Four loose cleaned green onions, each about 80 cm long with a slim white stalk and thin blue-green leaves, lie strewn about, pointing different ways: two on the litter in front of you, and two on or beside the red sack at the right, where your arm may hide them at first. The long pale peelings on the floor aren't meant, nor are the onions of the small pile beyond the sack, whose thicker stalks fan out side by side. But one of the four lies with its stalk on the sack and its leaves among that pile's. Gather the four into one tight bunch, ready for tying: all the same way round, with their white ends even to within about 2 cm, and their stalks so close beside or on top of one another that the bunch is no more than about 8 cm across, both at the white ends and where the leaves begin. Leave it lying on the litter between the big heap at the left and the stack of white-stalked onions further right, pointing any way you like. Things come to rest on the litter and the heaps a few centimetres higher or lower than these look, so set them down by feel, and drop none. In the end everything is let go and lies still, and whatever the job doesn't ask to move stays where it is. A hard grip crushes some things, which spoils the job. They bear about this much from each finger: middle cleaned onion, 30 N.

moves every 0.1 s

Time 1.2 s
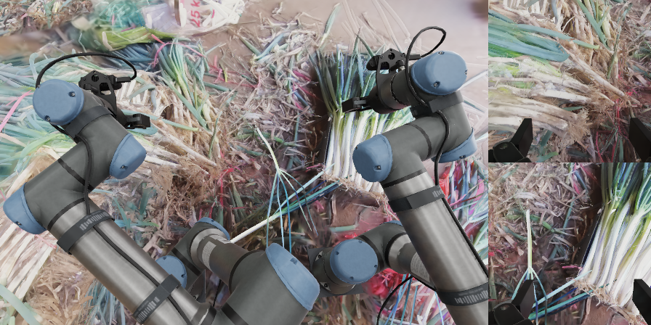C562 R582662380496588547599499511088 L419663366495588547600500510088

R493513502500499497500
R485525505499499493500
R474545508498498488490
R468554510498498486490
R463566511497497483483
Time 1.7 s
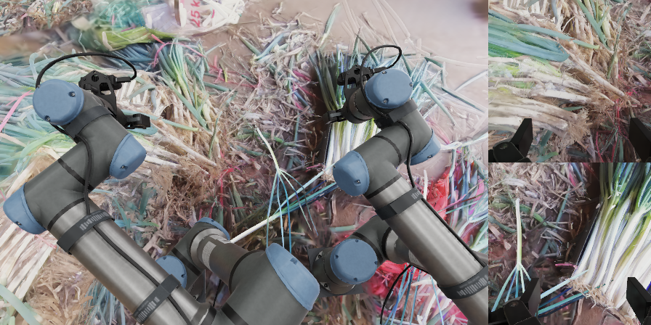C562 R573678383508589545598485514078 L419663366495588547600500510088

R461567512498497483492
R460569513497497482486
R459568513497497482492
R459568513496497482485
R460569512496497482492
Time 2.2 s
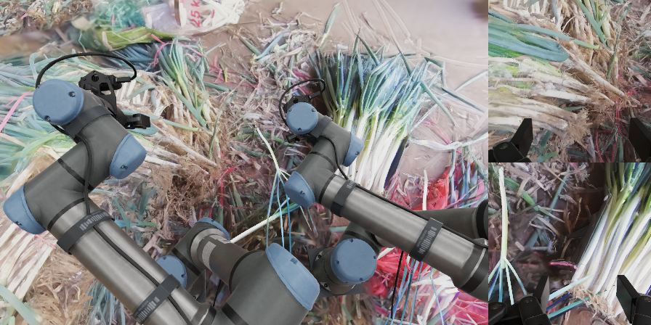C562 R555709388530586542589459520060 L419663366495588547600500510088

R461569512496498482486
R460569512495498482492
R461568512495498482486
R462567512495497482492
R468564511497497482489
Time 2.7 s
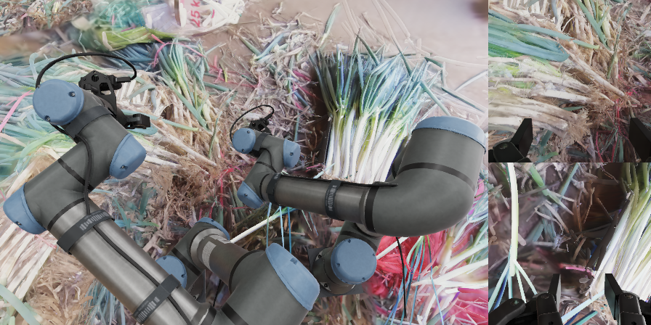C562 R538740393552576538573437527042 L419663366495588547600500510088

R473562510497497482495
R480559508498497481493
R484557507498496480500
R490553505499496481500
R493550505500496481500
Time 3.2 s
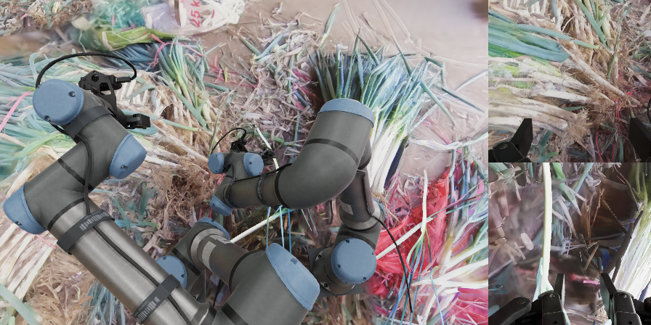C562 R530766396571559539549419532035 L419663366495588547600500510088

R498544503500497483500
R499539503500497484500
R501529502500498488500
R501523502500498490500
R501512501500499495500
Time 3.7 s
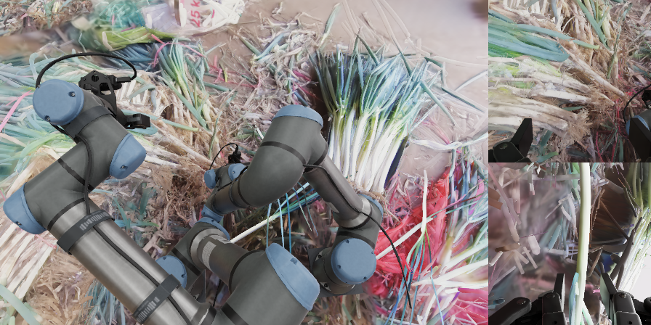C562 R530781398580543542530411533035 L419663366495588547600500510088

R500505500
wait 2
R501501506
R502501512
R507504519
R512507521
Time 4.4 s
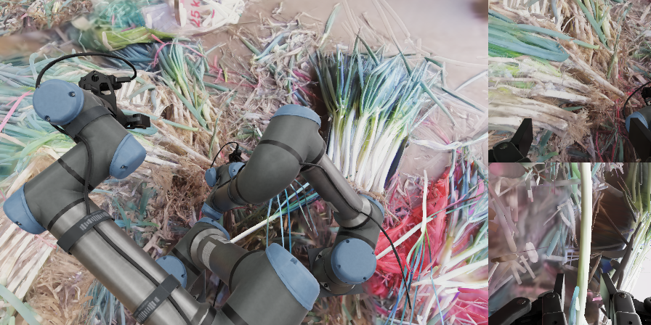C562 R531782402580542542530411533035 L419663366495588547600500510088

R517510519
R519511516
R517509510
R515508508
R508503504
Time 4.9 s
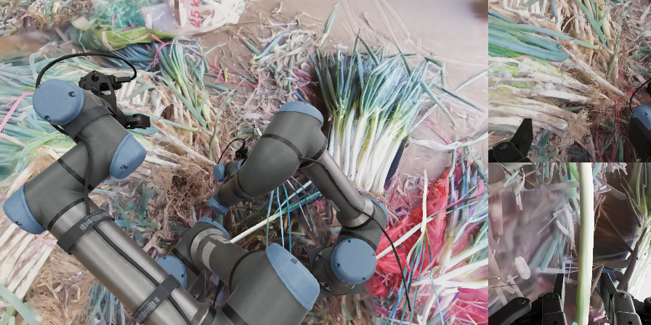C562 R538786408580542542530411533035 L419663366495588547600500510088

R505500502
R501495500
R501491500
R500487500500500500483
R501484500500500499483
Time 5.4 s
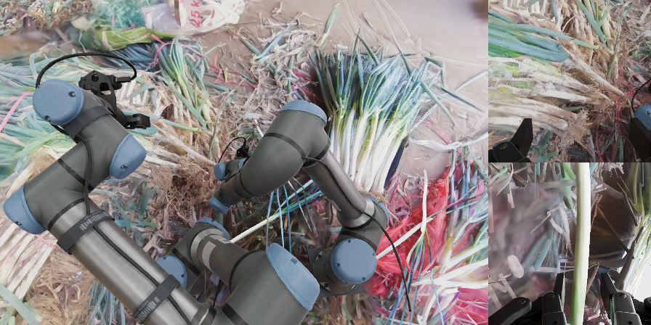C562 R539783408580542542529410534028 L419663366495588547600500510088

R500481500498500499483
R500480500497500498500
R499478500495500498500
R500478500495500497500
R500478500495500497500
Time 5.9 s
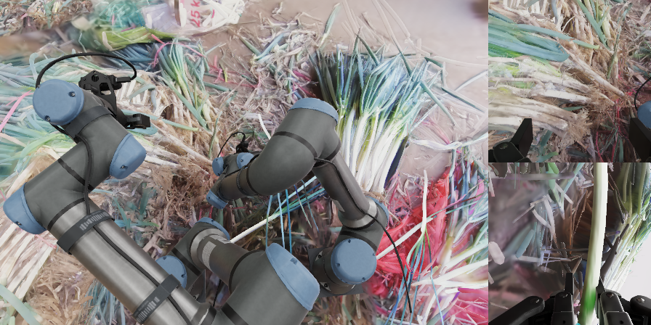C562 R539774408582541540526412539018 L419663366495588547600500510088

R500480500495499497500
R500484500496500498500
R500488501497500499500
R500494501
R500497501
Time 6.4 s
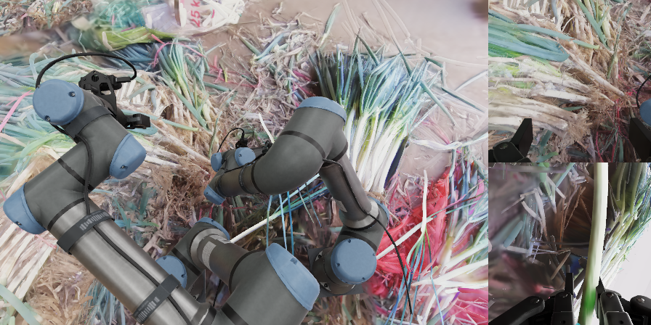C562 R539768408583541538523413543018 L419663366495588547600500510088

hold
hold
R500499512
R500499524500501500500
R501499542501503500500
R501499551501504500500
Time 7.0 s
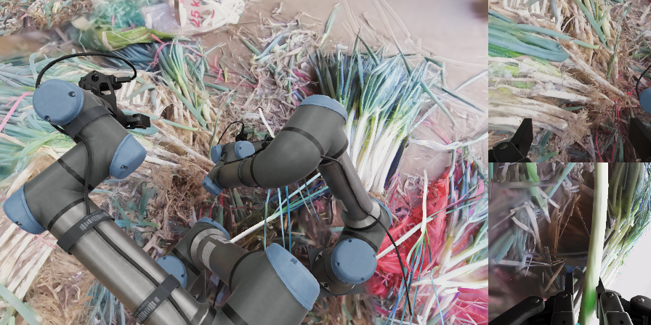C562 R539768418583541537525413542018 L419663366495588547600500510088

R501499561501504501500
R501499564501504501500
R502499565501504501500
R501499565501504500500
R501499564501504500500
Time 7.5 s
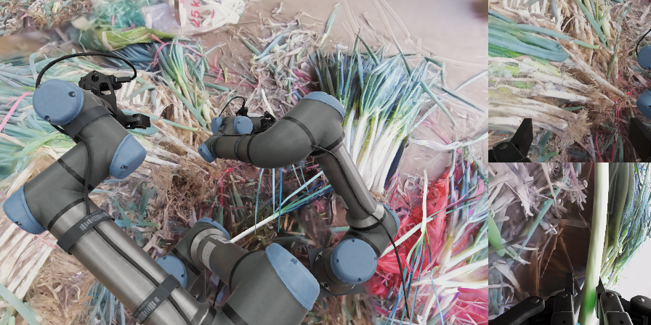C562 R539766446585542532529412539018 L419663366495588547600500510088

R501499565501504500500
R502501563502505500500
R501503562502504501500
R500515552505504503500
R501524542507503505500
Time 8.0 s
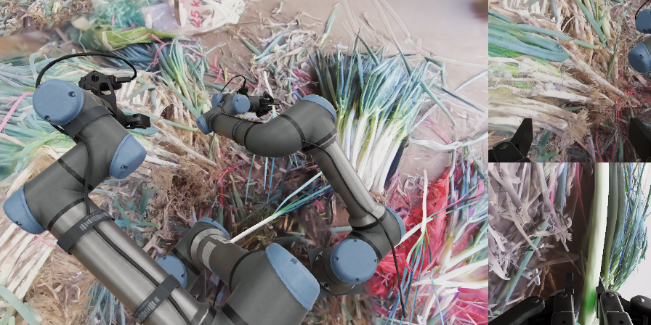C562 R538768473586543528534412532018 L419663366495588547600500510088

R501533524509503506500
R500534513510502507500
R500536503510502507500
R500537501509502507500
R501534500507501506505
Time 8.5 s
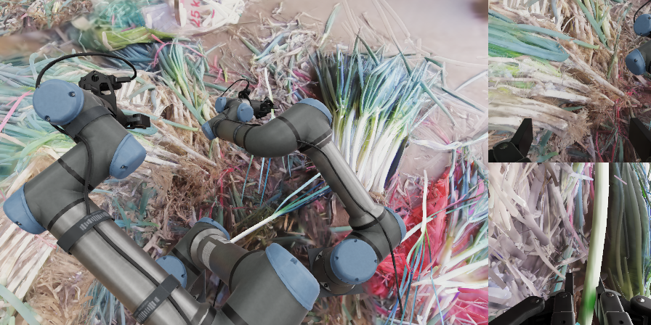C562 R538783479582548532545412518018 L419663366495588547600500510088

R502531500506501505505
R504525499504500503513
R504521499502501502508
R503515499500500501512
R502512500500500500505
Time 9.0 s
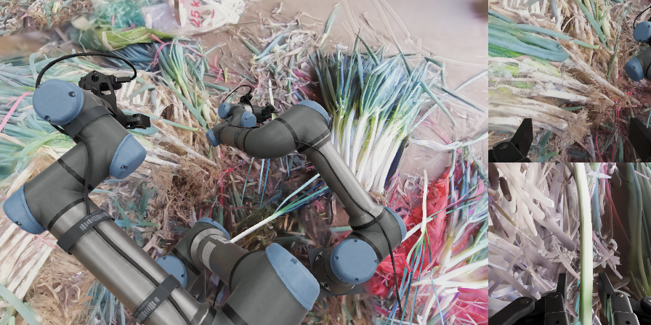C562 R539792479579550534549414513033 L419663366495588547600500510088

R501507500
R502505499
R501503499
R501503499
R501502500
R501502500
hold
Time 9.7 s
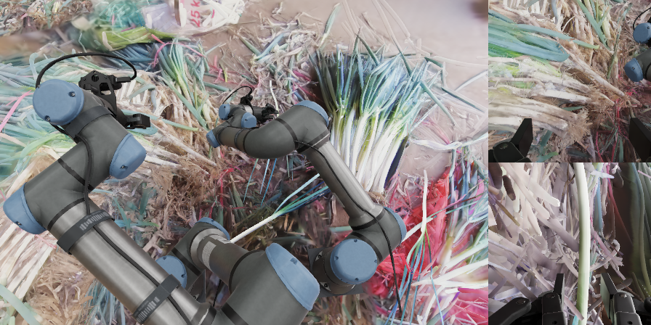C562 R539793479580550534548414513035 L419663366495588547600500510088

hold
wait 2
R488493497
R475485494
R459470486500501502500
R452459482501501504500
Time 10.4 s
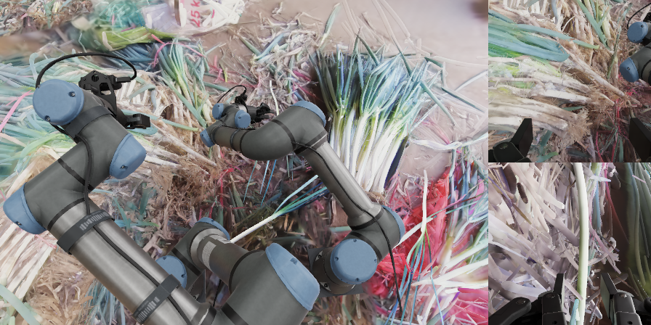C562 R531787476579551534549414513035 L419663366495588547600500510088

R460460460502505516509
R471468442503509526509
R484480424503514535509
R487487422502516536500
R491491419501518536500
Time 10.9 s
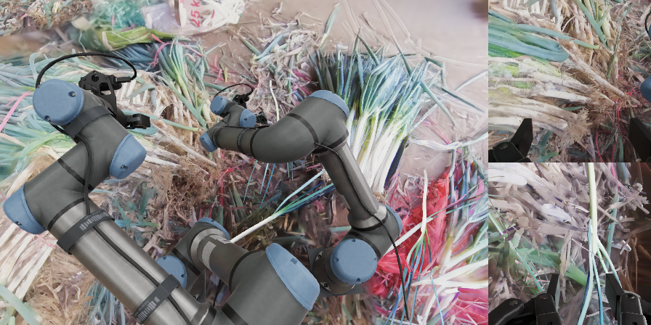C562 R521777447556580523582443499045 L419663366495588547600500510088

R491489419499519534500
R491486419498521531500
R490484420497521530500
R490482421497522526500
R489482421496521523500
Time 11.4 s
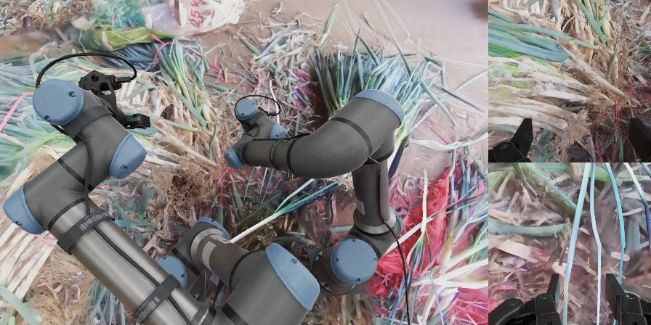C562 R517771411518598508594485470044 L419663366495588547600500510088

R488483421496522518500
R488484420497522515500
R489486420498523510500
R490487420498523507500
R494488420499523503500
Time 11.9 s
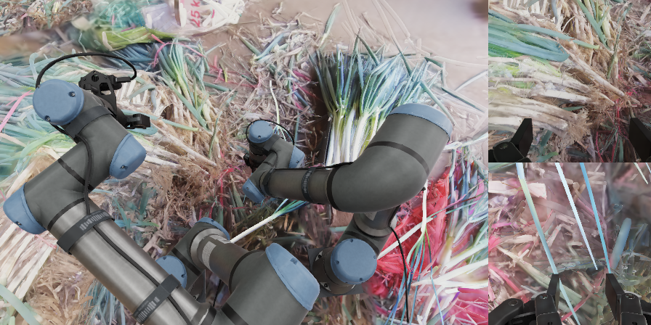C562 R513765375501600500579499439044 L419663366495588547600500510088

R497488420499523502500
R505487420500522501500
R510486421500522501500
R514495428500520500500
R515506435500519500500
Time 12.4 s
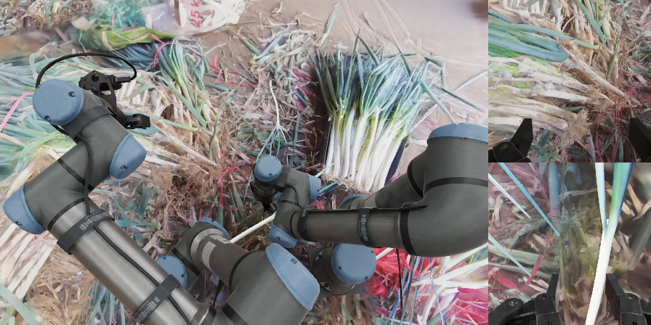C562 R516760340500600500553500416044 L419663366495588547600500510088

R511522461500511500500
R505530482500505500500
R501523499
R502510499
hold
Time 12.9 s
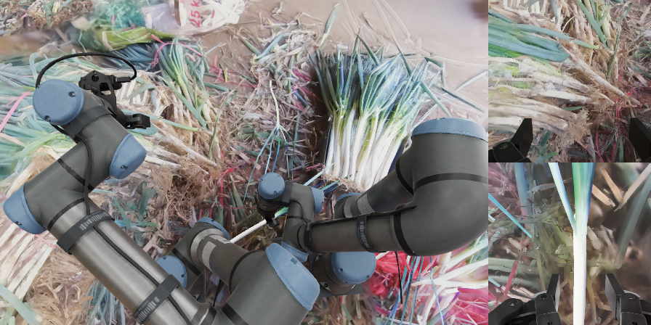C562 R518768333500600500547500412044 L419663366495588547600500510088

hold
hold
R502510501
R502519502
R503529503
R503531502
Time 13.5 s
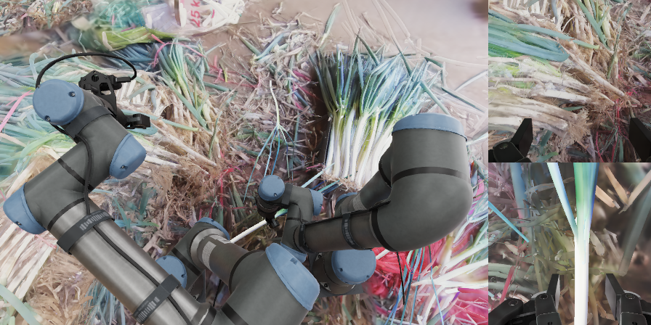C562 R519775334500600500547500412044 L419663366495588547600500510088

R503529501
R501524501
R500517500
R500513500
R501508500500500500460
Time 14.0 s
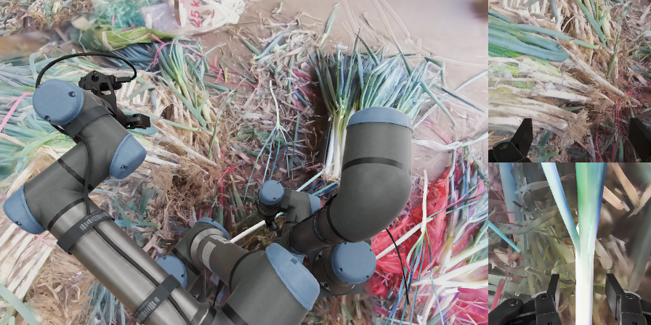C562 R519784334500600500547500412044 L419663366495588547600500510088

R500505500500500500460
R500502500500500500460
R500501500500499500471
R500500500500499500485
R500500500500500500488
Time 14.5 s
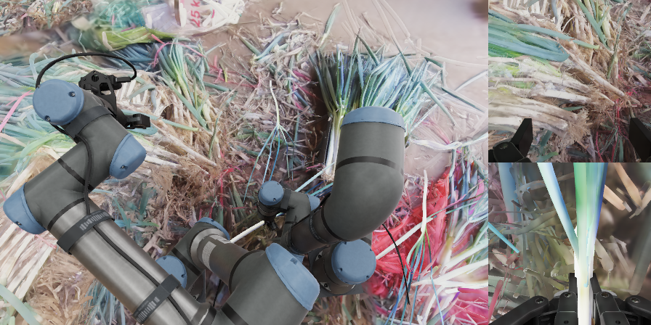C562 R519785334500600500548500412012 L419663366495588547600500510088

R500500500500500500488
R500500500500500500488
hold
hold
R500485500
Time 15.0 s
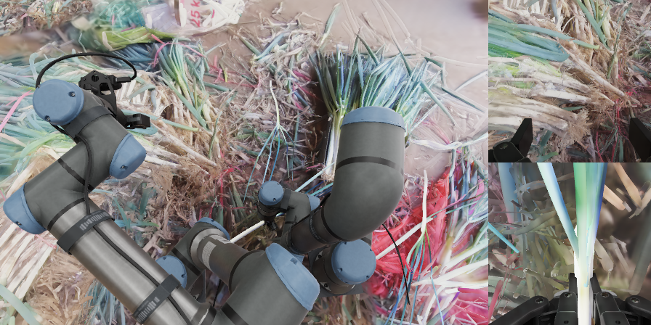C562 R520785334500600500548500412012 L419663366495588547600500510088

R500471500
R504449505500503501490
R509440510500505501490
R526446529500514501490
R540460543500520500490
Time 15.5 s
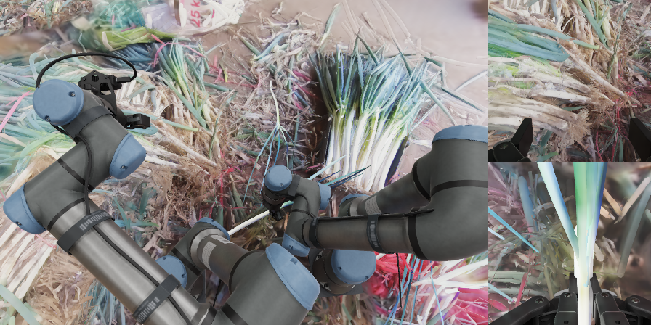C562 R526764341500600500538500408012 L419663366495588547600500510088

R554476555500526500490
R555480556500527500490
R555482557500527500490
R553479558500527500490
R542480564500527500490
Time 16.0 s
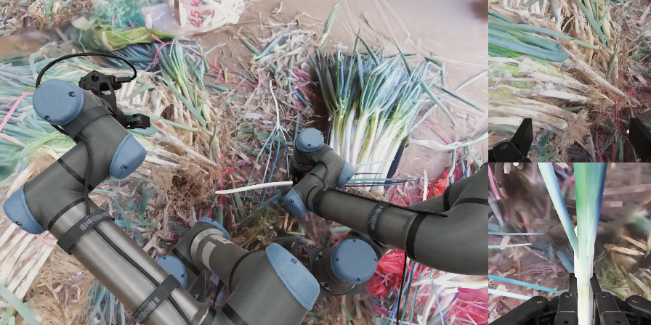C562 R550754367500600500497500400012 L419663366495588547600500510088

R533483570500529500490
R515494577500531500490
R506502579501532500490
R495510581501532500490
R492511580501531500490
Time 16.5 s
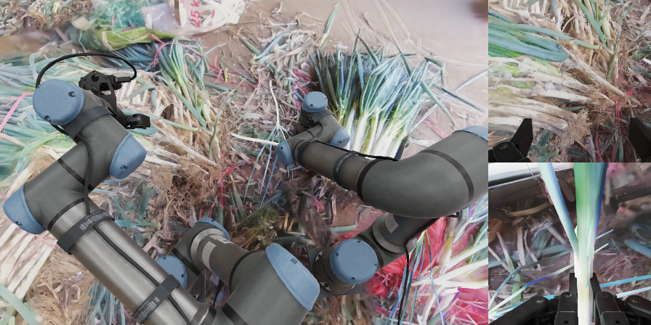C562 R554753401500600501450501413012 L419663366495588547600500510088

R489513580500531501490
R488513580500530500490
R488511580500531500490
R487509580501531500490
R489506580501531501490
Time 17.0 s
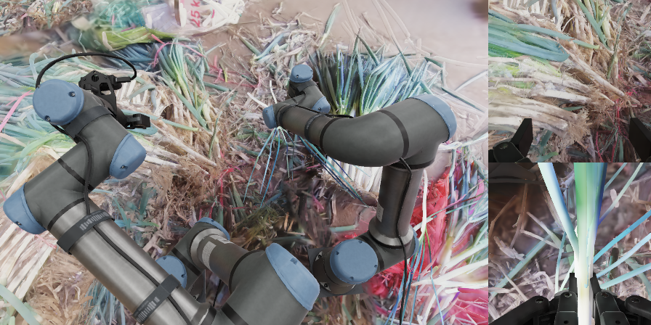C562 R548758438500600502416501447012 L419663366495588547600500510088

R490505580501531501490
R491504580500531501490
R491505580500532501490
R493519563500525501490
R496533545501518500490
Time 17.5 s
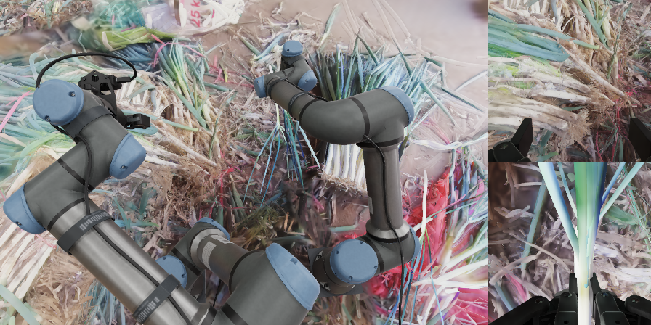C562 R544763471500600502401500489012 L419663366495588547600500510088

R499544519500508500490
R500543509500503500490
R501542500
R500540500
R500532500
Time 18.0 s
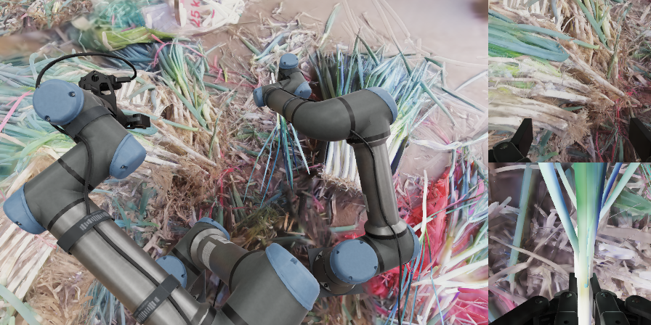C562 R544781475500600502400500493012 L419663366495588547600500510088

R500526500
R500514499
R500507499
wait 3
R500501500
R500502500
R500503500
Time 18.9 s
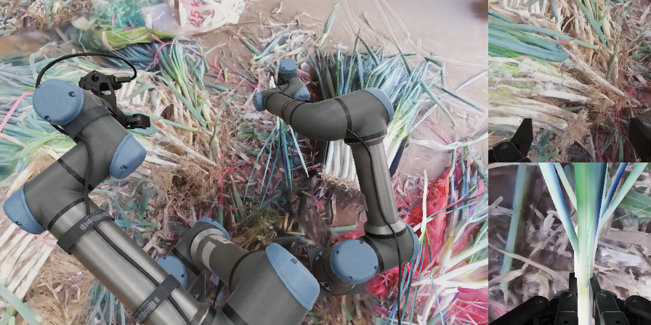C562 R544786474500600502400500493012 L419663366495588547600500510088

R501504500
R501504499
R501503499
R500503499
R500503500
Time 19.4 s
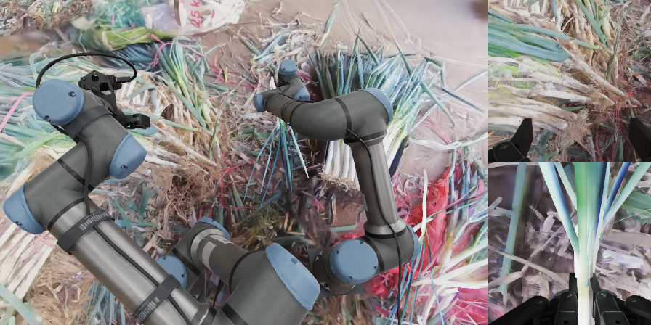C562 R544787474500600502400500493012 L419663366495588547600500510088

R500504500
R500503500
R500503500
R500503500
R500504500
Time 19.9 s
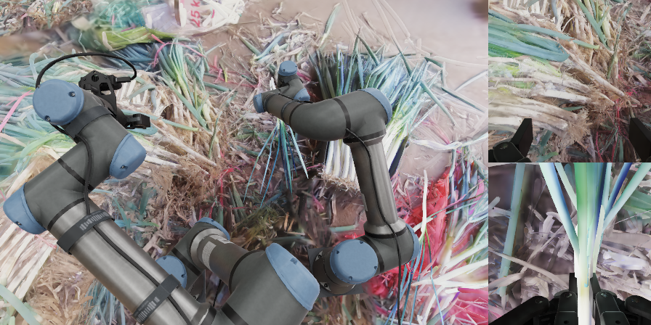C562 R544789474500600502400500493012 L419663366495588547600500510088

R500503500
R500503500
R500503500
R500503500
R500503500
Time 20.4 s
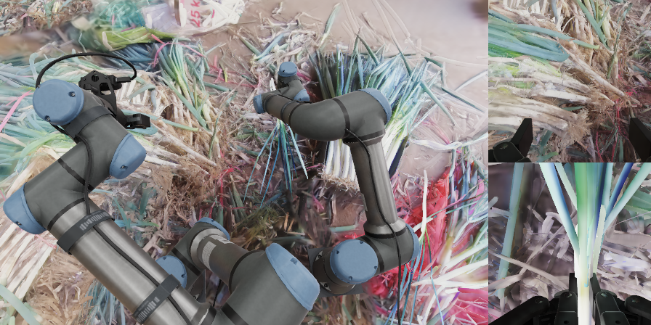C562 R544790474500600502400500493012 L419663366495588547600500510088

R500503500
R500504500
R500503500
R500500500
R500500500
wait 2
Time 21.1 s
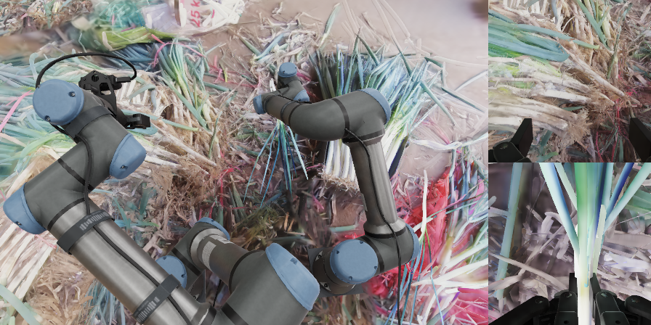C562 R544790474500600502400500493012 L419663366495588547600500510088

R500499500500500500514
R500498500500500500514
R500499500500500500514
R500499500500500500508
hold
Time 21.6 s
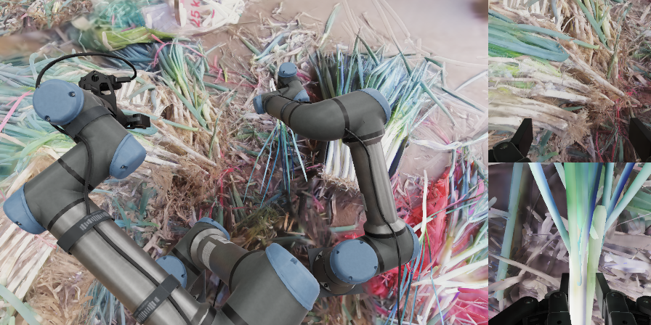C562 R544790474500600502400500493026 L419663366495588547600500510088

hold
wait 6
R500485500
R500471500
R505451493
R510443487
